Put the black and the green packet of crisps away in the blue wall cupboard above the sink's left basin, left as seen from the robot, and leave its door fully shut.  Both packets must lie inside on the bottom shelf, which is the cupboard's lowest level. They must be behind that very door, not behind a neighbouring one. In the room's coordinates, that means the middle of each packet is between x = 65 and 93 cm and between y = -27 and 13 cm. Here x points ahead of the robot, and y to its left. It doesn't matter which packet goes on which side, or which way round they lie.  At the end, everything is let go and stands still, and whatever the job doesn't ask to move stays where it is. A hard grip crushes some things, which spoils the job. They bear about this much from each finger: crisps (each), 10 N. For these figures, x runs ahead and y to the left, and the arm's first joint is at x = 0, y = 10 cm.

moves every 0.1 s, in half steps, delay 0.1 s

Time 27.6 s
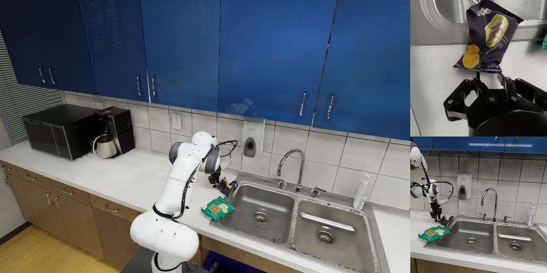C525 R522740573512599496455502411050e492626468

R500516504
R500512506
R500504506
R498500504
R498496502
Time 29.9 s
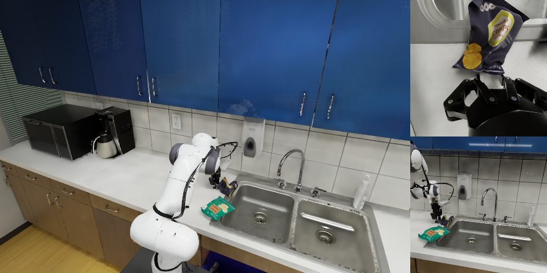C525 R522742573511599495456500410050e492628469

R526500470
R522500476
R517500483
R509500491
R504500498504496500500
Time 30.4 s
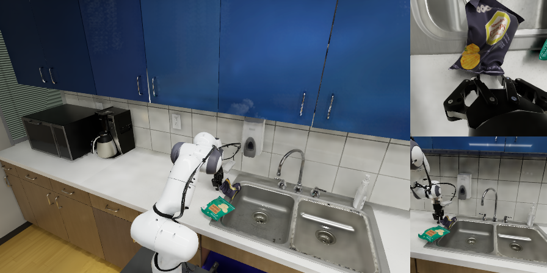C525 R526742568510599492455498411050e493626467

R498488504506496500500
R495476508506496500500
R492442501506498500500
R490410495506502502500
R501378460509514511500
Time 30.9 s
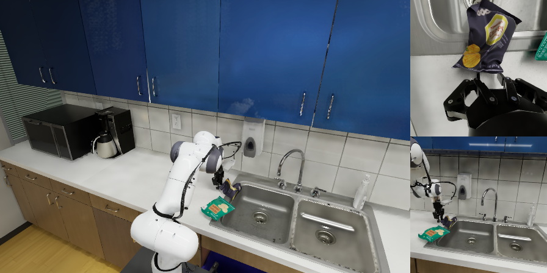C525 R527738568511599494454499411050e493623465

R514358427511526517500
R535358390514538523500
R547366363518544523500
R548380349524550524500
R544390345529550520500
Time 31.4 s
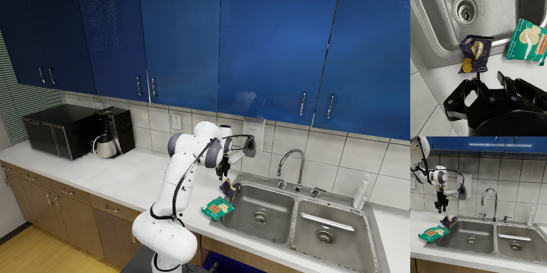C525 R533713556498600501436500423050e493607450

R544396351533552515500
R543398355537554509500
R543394361540554503500
R547390363540554499500
R551382366541554495500
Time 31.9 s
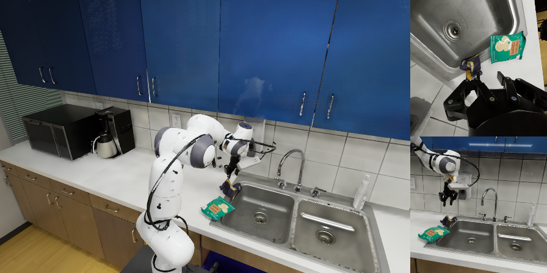C525 R543692531489597524413502450050e483591424

R552376370541556491500
R551366380541554489500
R551358388541554487500
R548348399541552485500
R547340411541552487500
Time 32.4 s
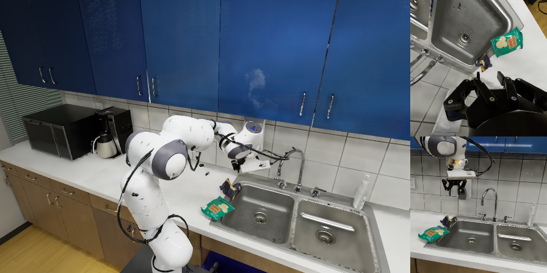C525 R553667510502587549402511484050e464586402

R544330423541550489500
R543324433541546491500
R543320441541544493500
R542320445541542495500
R544318445542542497500
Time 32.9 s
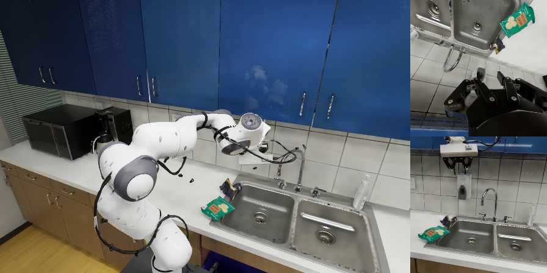C525 R560635496521571567402515515050e447589388

R546314445544540497500
R549316438544540499500
R549318432546540500500
R548342429542538499500
R546364429538536499500
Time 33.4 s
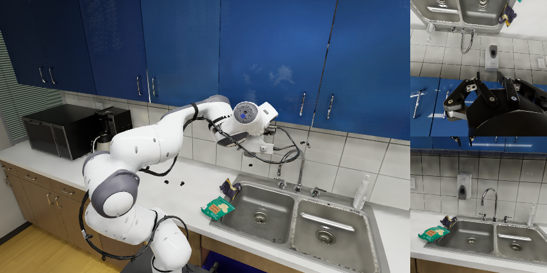C525 R565602484537550578408507540050e438594380

R538404445526530498500
R533432458518524497500
R530460478510516499500
R527476490506512498500
R526486496502510498500
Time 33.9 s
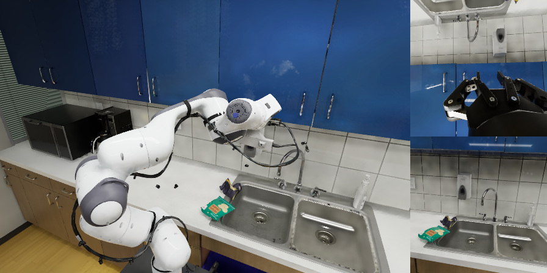C525 R567587475547538579414500551050e434597378

R526488498502508498500
R526490498500508498500
R526490498500508498500
R524492500500506498500
R518494501
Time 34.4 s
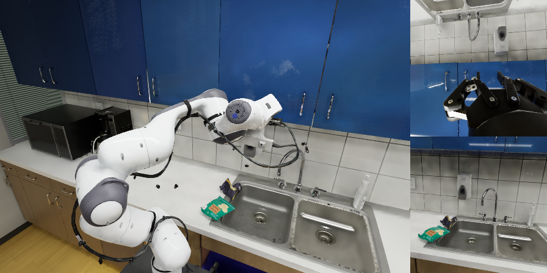C525 R569586475549537579415500553050e434597378

R512496503
R506496502
hold
hold
hold
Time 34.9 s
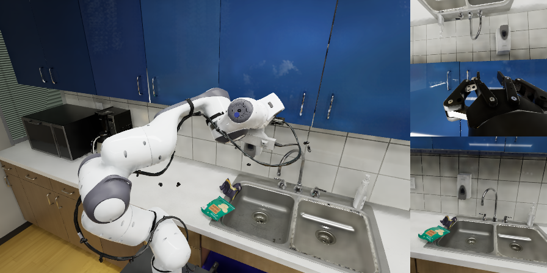C525 R571585475550537578416500554050e435596379

hold
R498502498
R498502498
hold
R506498502498502502500
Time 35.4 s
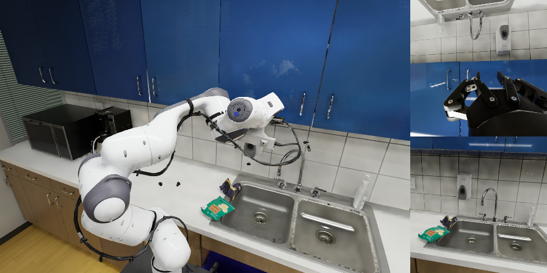C525 R571585475551537578416500554050e435596379

R514494505
R535482517496506504500
R556472526494508506500
R585462541491512507500
R606456552489514509500
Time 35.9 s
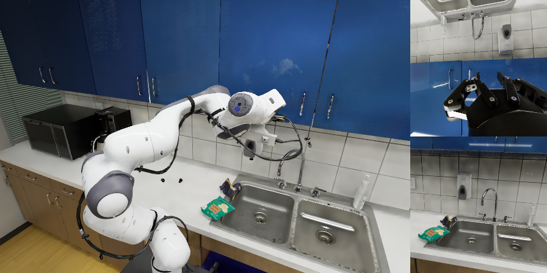C525 R574583476553539575418500558050e438594383

R622458562489514509500
R627460566489514511500
R623470568491512511500
R617474569491510511500
R603486566493506510500
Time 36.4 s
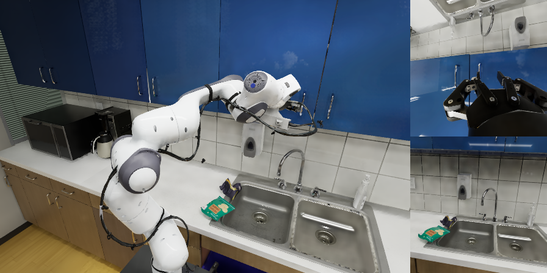C525 R594576486559545567425501566050e454587396

R591492563493504508500
R572500554496502506500
R555506544496500506500
R534504533
R520502522
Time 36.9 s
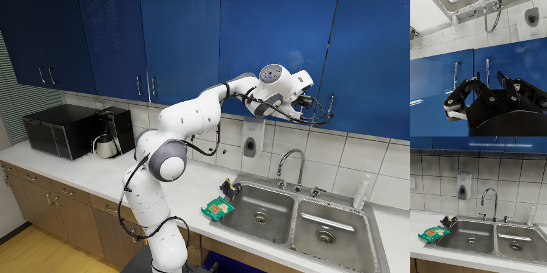C525 R609577495561549563428501569050e469586405

R507498513
R501498508
R496498506498496502460
R496500506498496502460
R496500506498496504460
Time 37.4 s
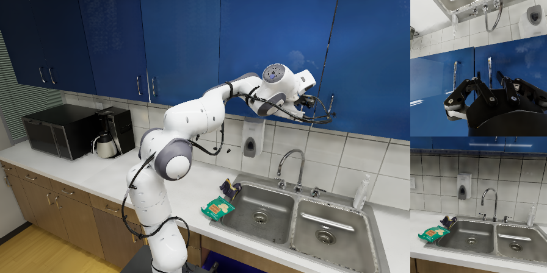C525 R611577497561549563428501569043e472586407

R496502506498496504463
R496500504498498502473
R498500502500498502482
R500500500500498500492
R500500500500498500492
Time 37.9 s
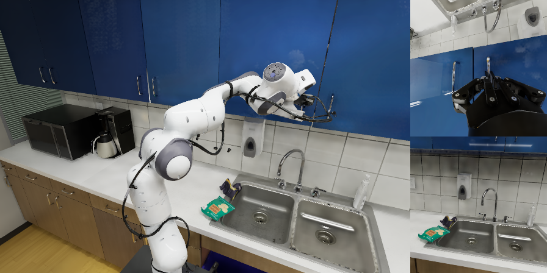C525 R610577498560550563427500569009e473586407

R500500500500498500492
hold
hold
hold
hold
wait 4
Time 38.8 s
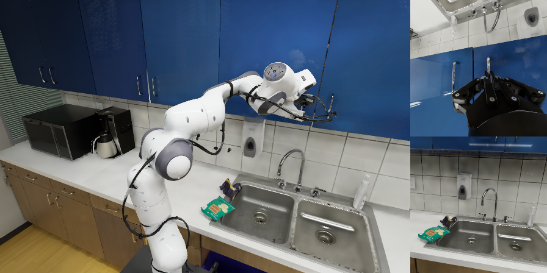C525 R610577498559550563427500568009e473586407

hold
R495500492500502500492
R491500483
R475500458500506500492
R459500435500510500492
R436502401500514500492
R413502375500518500492
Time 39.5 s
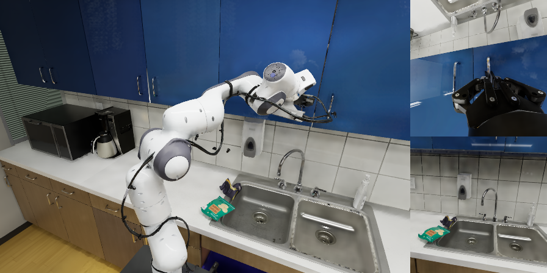C525 R609577495559550563427500569009e470586405

R395502359500522500492
R381502354500524500492
R371500360500524498492
R364500367500526498492
R359500377502526498492
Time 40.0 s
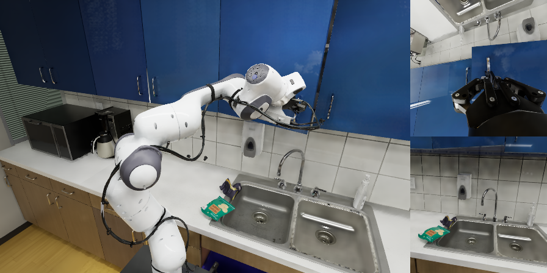C525 R595577476564551557433500575009e451588397

R354500386502526498492
R350500396502524496492
R347500406502524496492
R344500416502526496492
R343500426502526494492
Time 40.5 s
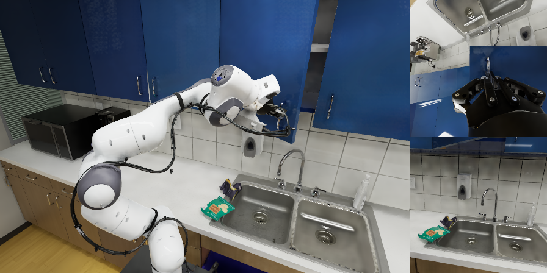C525 R572576458569552550441500581009e427597390

R341500435502526494492
R340500445502526494492
R339500455504526494492
R338500463504526494492
R340500473505524492492
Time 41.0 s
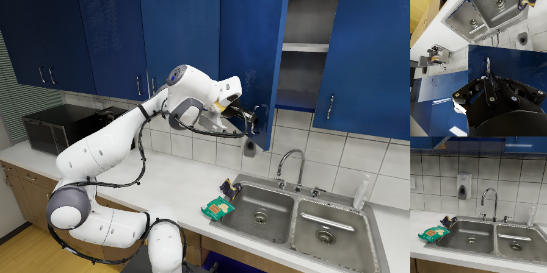C525 R546576448574553541451500587008e406614389

R341500482505524492492
R344500492505524492492
R346500500505524492492
R349500510504524494492
R350502516504526494492
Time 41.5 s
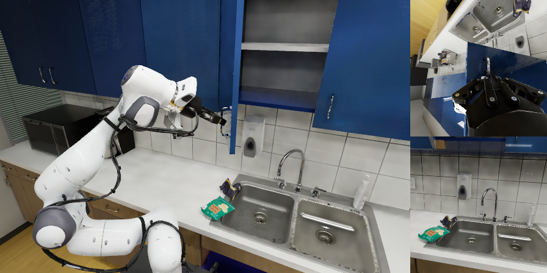C525 R517576445579552533461501592009e394633390

R356502525504526496492
R361502531504526496492e479556506
R367502540504526498492e488540505
R370502544504526498492
R376502553504524500492
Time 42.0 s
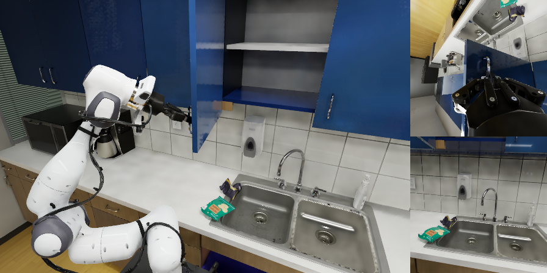C525 R489576450583550524471502596008e388646393

R379502557504524500492e499496508
R395502556504522500492e503484508
R412502551504522500492
R439502537504518502492
R462502523504516504492e510464495
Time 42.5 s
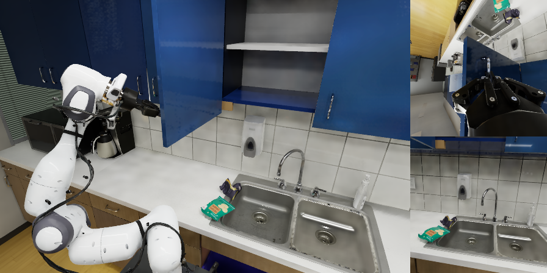C525 R466576462586548517480502598008e388648395

R487502507504514506492e511466491
R500502496504512506492
R507502490504510506540
R509502491504508504540
R509500491504508502539
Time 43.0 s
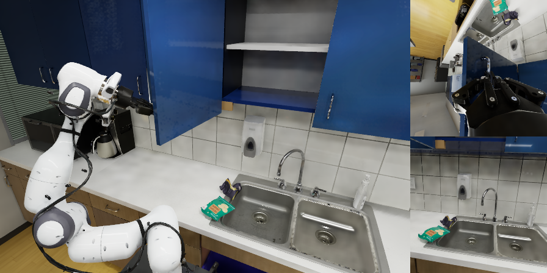C525 R462577465586549514483503598014e388645396

R509496491506508500529
R509496493506508500520
R508496495504506500511
R506496498
hold
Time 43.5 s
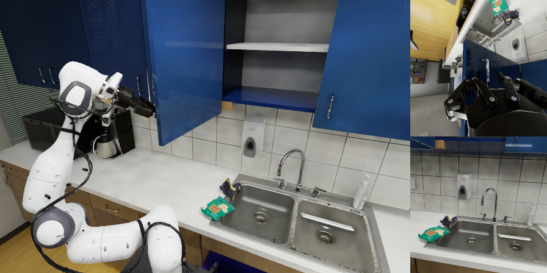C525 R463577464586550512486501599049e389644394

hold
hold
hold
hold
hold
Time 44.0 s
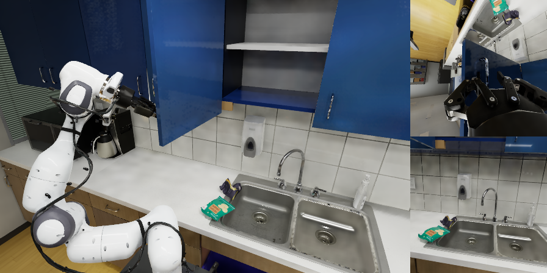C525 R463576464586550512486500599049e389643394

hold
R496498498
R490494497
R476486494
R464480493e509478487
R457474491e511472487
R452472492
R460476497
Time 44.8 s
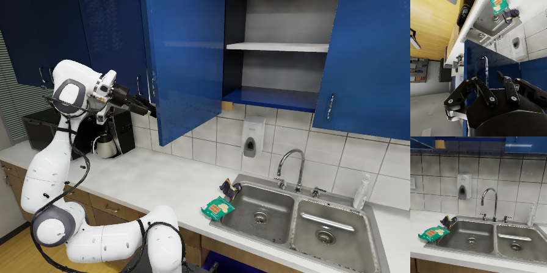C525 R458574463587548511487500599049e389642394

R470482500
R484488501
R492494501e509478487
Re509482487
hold
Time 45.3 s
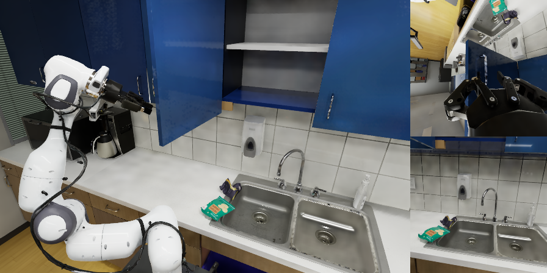C525 R454571462587549511487500599049e390639394

R498504502
R498504502
hold
hold
hold
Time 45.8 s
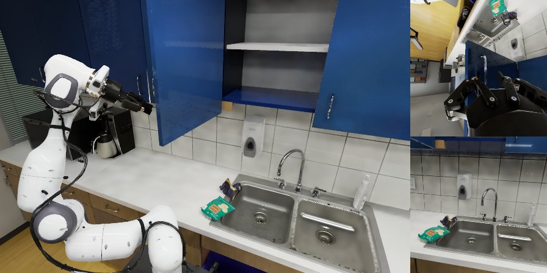C525 R453571463586550512487500599049e391638393

hold
hold
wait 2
R499502488498500502500
R498506476496500506500
R494516443489496517500
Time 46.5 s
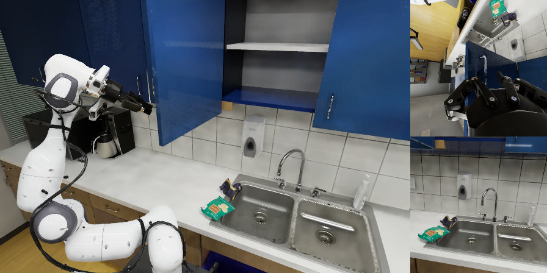C525 R453571462586550511487501599049e392637391

R493524413484492525500
R498534375481484541500
R502542350482476553500e544460403
R520554345489468563500e555458384
R538564350499462570500
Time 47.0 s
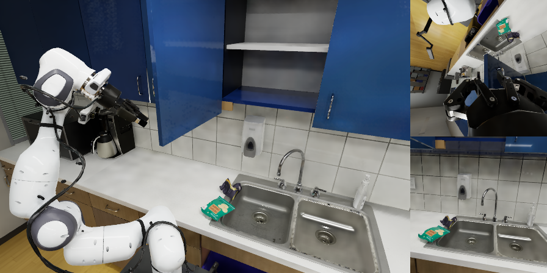C525 R452578443573568508484505599049e395634383

R569576383506462575500
R591590411512462579500
R615600463512468577500
R632606502510474575500
R639606543505480565506
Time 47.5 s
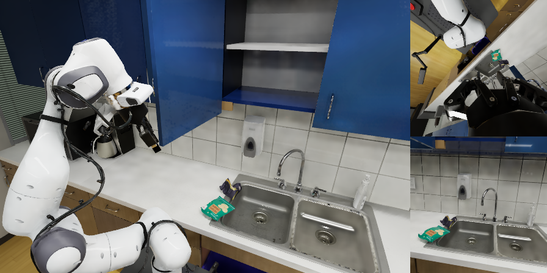C525 R467591422531593521469489594049e408625365

R647602572504484554506
R647598594505486544512
R645596602507488539507e568420525
R638598607509488535512e578418528
R632598609511486535506
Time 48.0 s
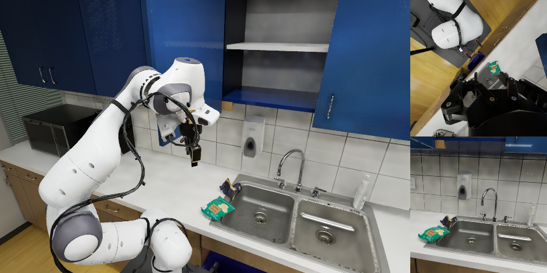C525 R494610433498598519469482593062e421611366

R622604610513482537513
R616608607515478537508
R608616607517476539514
R602620604517474541507
R594626602521470542510
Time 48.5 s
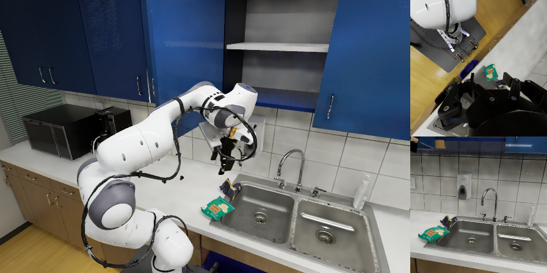C525 R516630452472595517466474590080e441595376

R588628601523468540500
R584628601527466538500
R582626601529466536500
R582626603534468533500
R582626605536468529500
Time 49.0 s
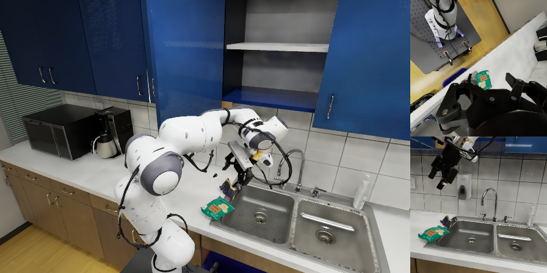C525 R529657470445582515457456579087e468587395

R582628607542470525500
R584630609544470522500
R586630611549472516500
R586630611551474510500
R587628613556476504500
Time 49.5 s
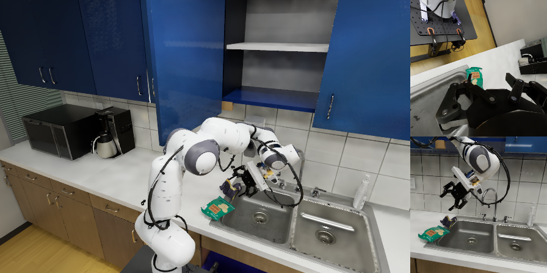C525 R538684489427566516452434558087e493593422

R587626615556478498500
R584608609553482494500
R581592599549484492500
R572560576541490491500
R564534555533496491500
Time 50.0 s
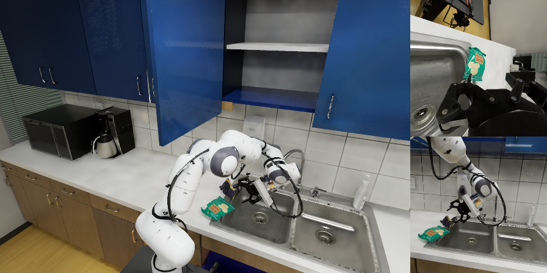C525 R546708508421559520448420530087e510610440

R556506532525502490500
R549488520519506491500
R541478511517508491500
R536474507515508493500
R532476504515508493500
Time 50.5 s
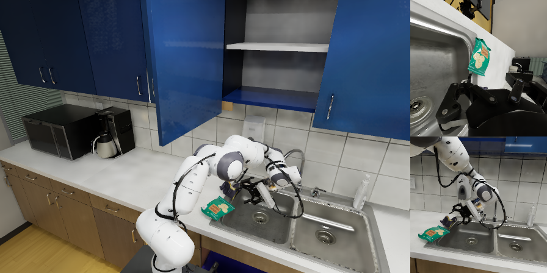C525 R549714513421558521446419523087e515616444

R530478502513508493500
R526482500510508495500
R516484499506506496500
R504488500504504496500
R496494502
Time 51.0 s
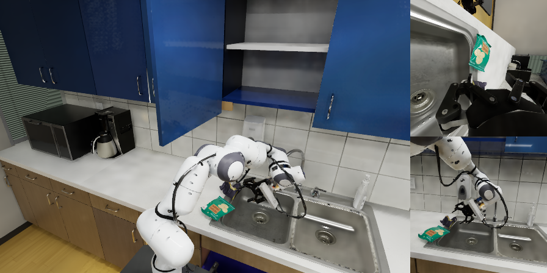C525 R554711513423559526445419520087e515616443

R490500501
R488504499
R492506495
R496504496
hold
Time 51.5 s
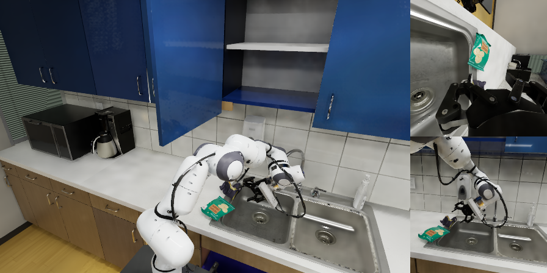C525 R553711514424559527444419520087e515614442

hold
hold
hold
hold
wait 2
R502508494502500506500
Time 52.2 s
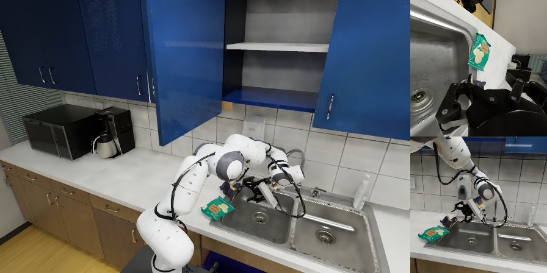C525 R553711514424559527444419520087e515614442

R501514492503498510500
R503532486508498525500
R504550480511496537500
R506574472516494551500
R512594471521494562500
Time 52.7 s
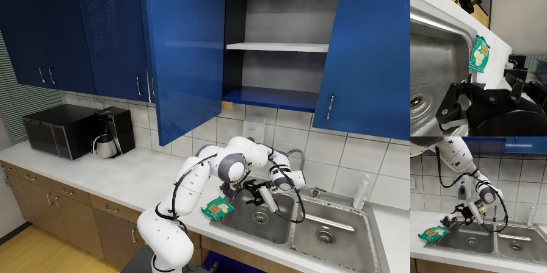C525 R552714511420552528451415518087e518619442

R503610484521494560500
R492618495522494556500
R467592515517494541500
R444560530514494529500
R431520537509494517500
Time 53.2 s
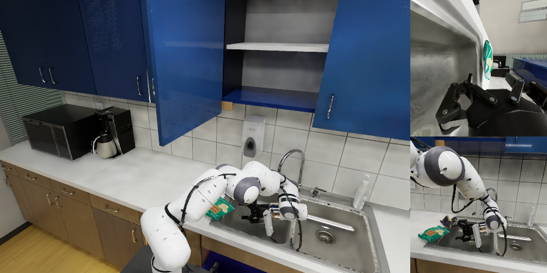C525 R548735507408524532478403510087e532640443

R429490537507494509500
R431480533504496504500
R434480527
R440482519
R449482514
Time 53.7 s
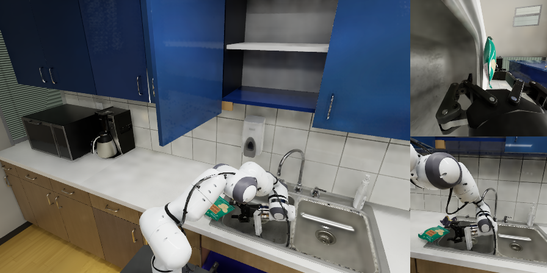C525 R536737513406519529482402507087e530642447

R463484509
R473486508
R484488505
R492490505
R496492506504504502460
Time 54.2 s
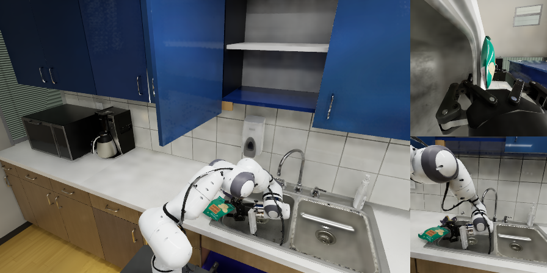C525 R530736514406519529482402507087e527638448

R498492506504502502460
R498492506504502502460
R498492506504502502463
R494490506504502504473
R492492505502500504483
